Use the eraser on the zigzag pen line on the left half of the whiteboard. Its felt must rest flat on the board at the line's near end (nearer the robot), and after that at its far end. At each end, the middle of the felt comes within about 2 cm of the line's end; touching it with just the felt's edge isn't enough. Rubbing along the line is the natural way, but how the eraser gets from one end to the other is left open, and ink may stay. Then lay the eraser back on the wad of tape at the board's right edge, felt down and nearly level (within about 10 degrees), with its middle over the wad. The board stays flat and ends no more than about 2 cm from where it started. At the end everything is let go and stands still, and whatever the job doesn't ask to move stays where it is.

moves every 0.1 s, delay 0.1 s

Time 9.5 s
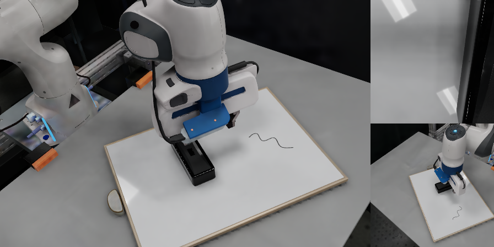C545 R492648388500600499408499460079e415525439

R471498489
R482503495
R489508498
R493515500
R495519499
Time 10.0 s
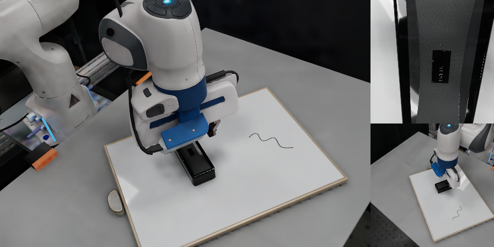C545 R486649385500600499408499461079e412525440

R497521498
R498522497
R499522496
R500520496
R500519495
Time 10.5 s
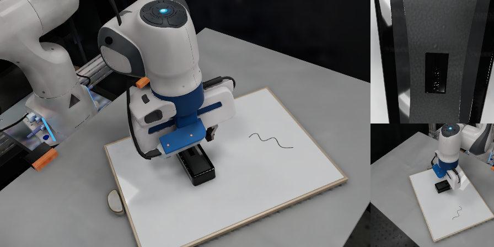C545 R485654386501600498408500461079e414525438

R500518495
R500518495
R500515495
R499512495
R499509495
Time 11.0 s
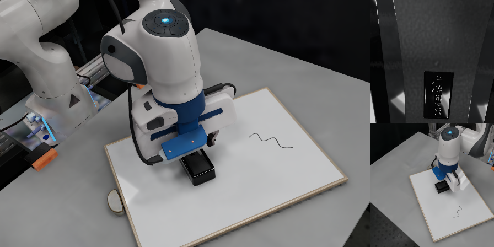C545 R485657386501600499408500461079e417526436

R499508495
R499507495
R499507495
R499507496
R500506497
R501503498
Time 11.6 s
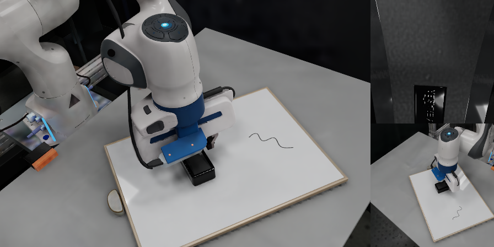C545 R484659385501600499409500459079e418526435

R502501499
R502499499
R502498498
R502498499
R502498499
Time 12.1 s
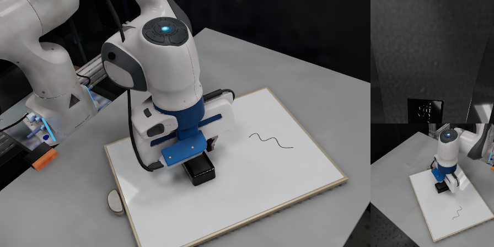C545 R484659385501600499409500459079e419526434

hold
hold
hold
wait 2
R501500502
R503500503
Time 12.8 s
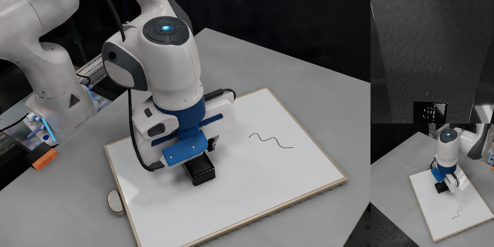C545 R485659385501600499409500459079e419526434

R503500503501499501460
R503500503500499501460
R503500503500499501471
R503500503500500500488
R503501503500500500488
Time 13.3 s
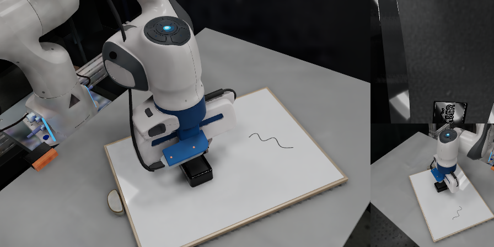C545 R485659385500600499409500459048e419526434

R503500503500500500488
R507491505
R510481506
R522479511
R532478517
R538480521
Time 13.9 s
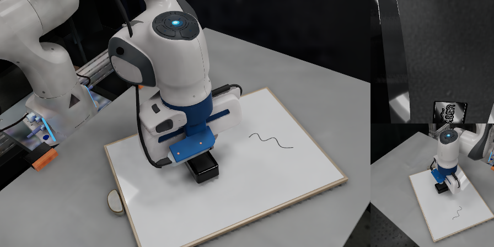C545 R490656386500600500410500457048e420526435

R541485524500502500490
R543490523
R543495521501503501490
R541504518501503501490
R536509514501503501490
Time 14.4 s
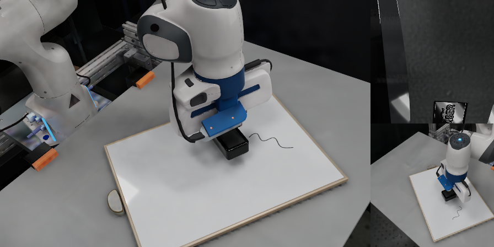C545 R506651395500600500410500456048e423527436

R531512511500503501490
R525512508500503501490
R520509506499503501490
R514505503499503501490
R508505501498503500490
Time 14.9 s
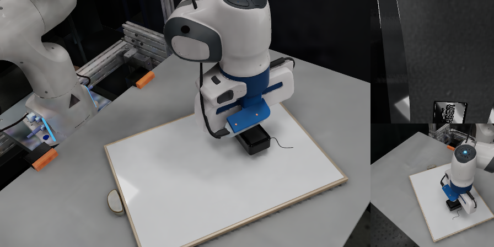C545 R514655399499600502410500457048e430530433

R504506500498502500490
R502508499
R502508499
R502508499498502500490
R503509499498503499490
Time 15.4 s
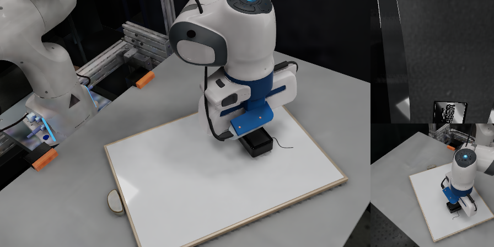C545 R515658400498600502410499457048e433531432

R503507498498503499490
R503506498498502499490
R501505499498502500490
R501505499
R501505499
R501505499498502500490
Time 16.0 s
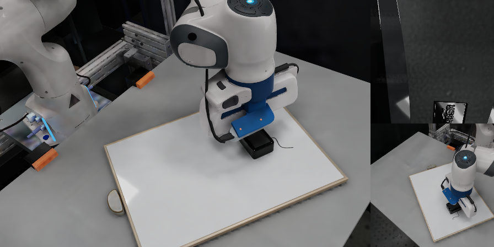C545 R516659399499600502410500457048e433531431

R501505499
R500505500
R499505500
R499504500
R499504500
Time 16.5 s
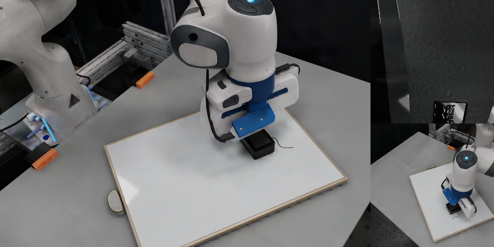C545 R516659399499600500409499458048e434532431

R499499500
R499493500
R505492497
R511491495
R521491490
R529493487
R534495484
R536496483
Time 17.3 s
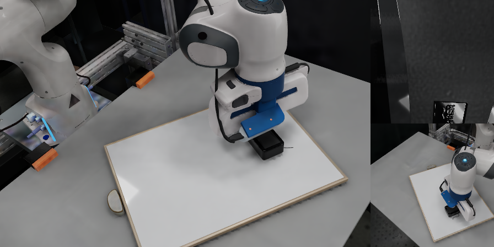C545 R523657396500600500409500458048e437534429

R527497487
R525497488
R522495489
R518494490
R517493491
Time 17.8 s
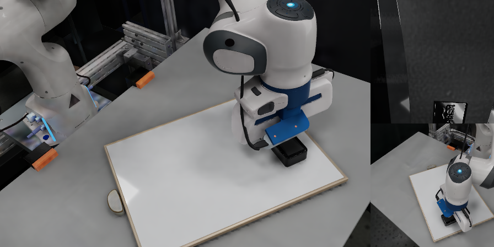C545 R531658393499600501409500458048e443538426

R515493491
R511492493
R509493494
R507493495
R505494496
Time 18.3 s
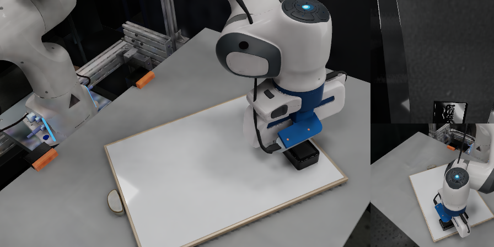C545 R536659391499600501409500458048e446540424

R503495496
R501496497
R500498498
R499500498
R499503498
R499503498
R499503498
R499503498
R499503498
R499503498
R499503498
R499503498
R499503498
R498492498
R497480497
R480469492
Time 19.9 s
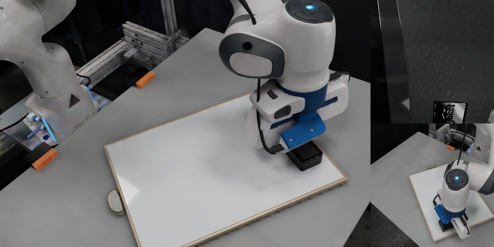C545 R537659390499600501409500458048e445540424

R463458487
R449458485
R439462486
R435469489
R434476492
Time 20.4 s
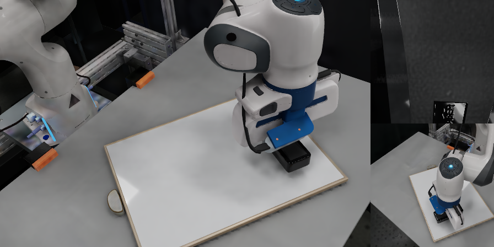C545 R526651384497600499408497460048e438535426

R436480494
R439482494502499497490
R440483494502499496490
R441484494502499496490
R441484494502499496490
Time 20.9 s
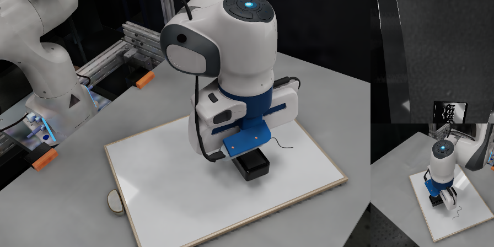C545 R507649378495600499409495459048e428530429

R441485495502499495490
R442485495501499495490
R442486495501499495490
R443486496501499495490
R443487496501499495490
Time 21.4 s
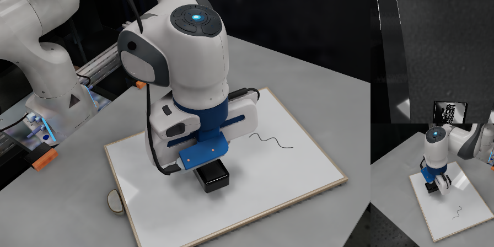C545 R491649373495600499409495459048e420527432

R444488496501499495490
R444489495501499495490
R444490495501499495490
R444490495500499495490
R445492496500499495490
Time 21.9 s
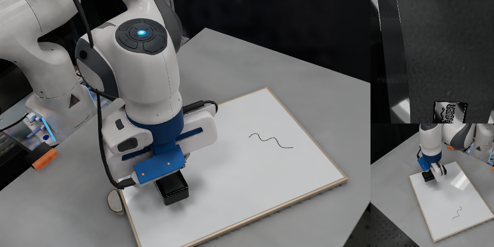C545 R471649367495600501409496460048e412525435

R446494497499499496490
R450495498499498496490
R460494500499498496490
R468498502498497496490
R475501503498497497490
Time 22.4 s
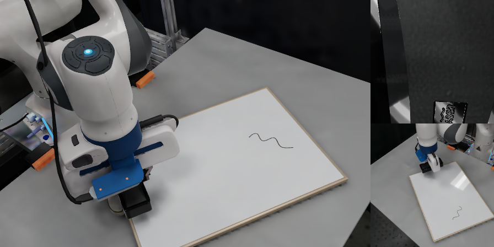C545 R457651364496600502408498461048e408525436

R479503504498497497490
R481504504498498498490
R483504503499498498490
R485504502499497498490
R486504501499497498490
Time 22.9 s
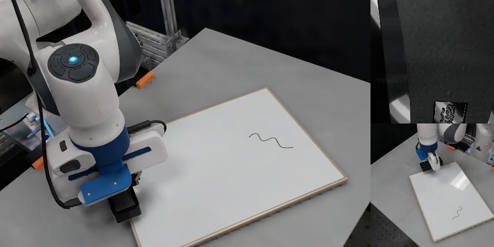C545 R452654364497600501408498461048e407525436

R486505500499497498490
R486506500499498498490
R487505500
R489503501
R491500501
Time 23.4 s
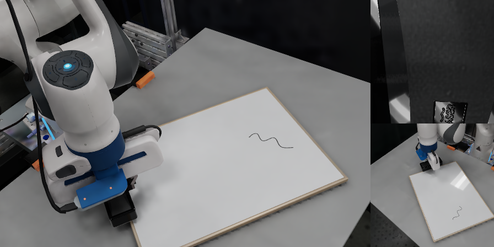C545 R450656363498600501408498461048e408525435

R492498502499498498490
R492498502499498498490
R493497502
R495497503
R498495503
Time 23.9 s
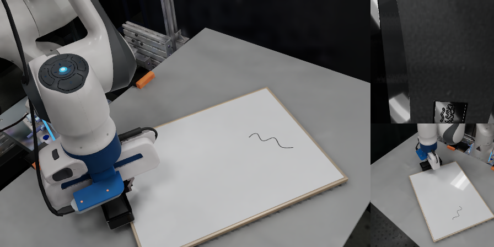C545 R448658363498600500409498459048e408525434

R500495503
R501494503
R501495503
R500497502
R500499502
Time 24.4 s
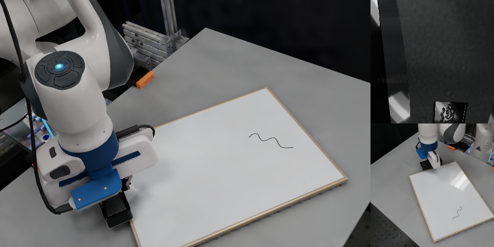C545 R448656364499600499409499459048e407525435

hold
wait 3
R503502497
R505504496
R505505496
R505507495
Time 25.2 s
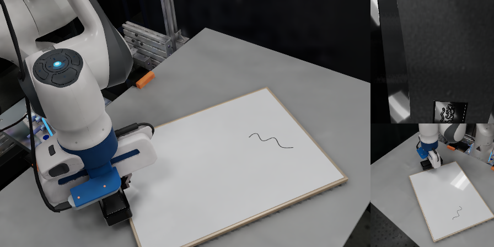C545 R448656364500600500409499459048e406524436

R505508495
R505509495
R505509495
R505509495
R505509495501499501532
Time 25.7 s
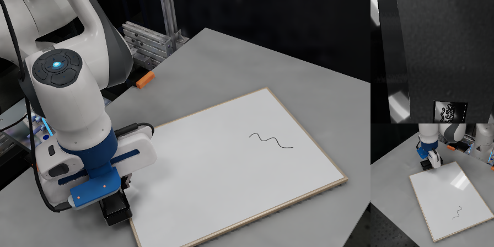C545 R448656364500600500409500459048e406525436

R505509495501499501532
R505509495500499501522
R505507495500500501505
R505504496
R504501498
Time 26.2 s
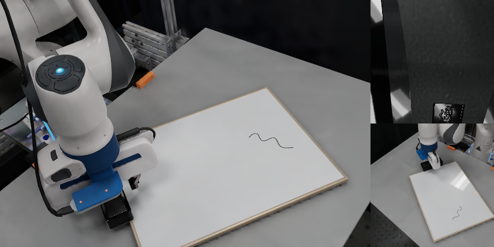C545 R448659363499600500409499459079e408525434

R503499499
R501479501
R500461502
R499437503
R497418505
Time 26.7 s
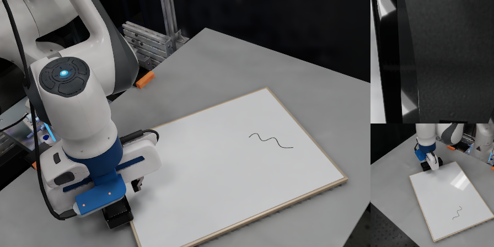C545 R450656361498600501409499458079e408525434

R495431508
R492452510
R490476510
R489492509
R489498508499501503500
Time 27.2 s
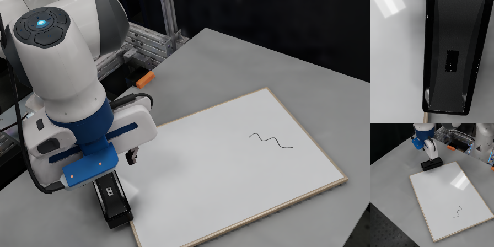C545 R452637361501600502409502458079e398524446

R490498507499501503500
R492496505
R494494503
R496494501
R498496500
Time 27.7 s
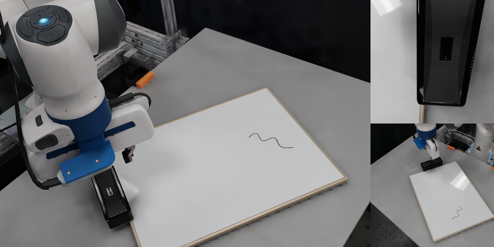C545 R449638363499600501409499459079e397524448

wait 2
R501502499
R501502499
R501502499
R501502499
R501502499
R501502499
R501502499
R501502499
R501502499
R501502499
R501502499
R501502499
R501502498
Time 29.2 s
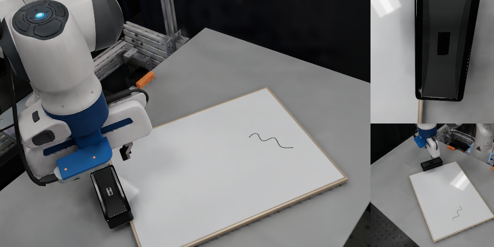C545 R449637363499600501409499459079e396524449

R501501498
R501500498
R501499498
R501499498
R501499498
R501499498
R501499498
R501499498
hold
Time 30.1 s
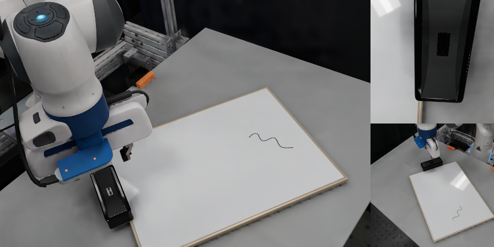C545 R449637363499600501409499459079e396524449

hold
hold
hold
hold
hold
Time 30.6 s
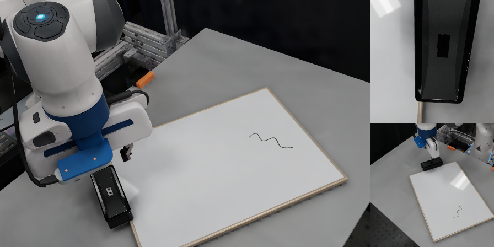C545 R449637363499600501409499459079e396524449

hold
hold
hold
hold
hold
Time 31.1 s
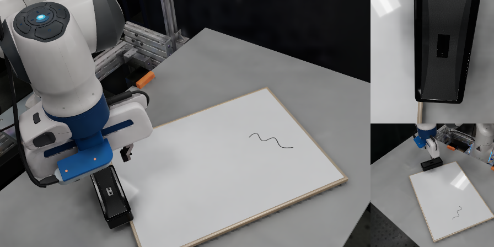C545 R449637363499600501409499459079e396524448

done
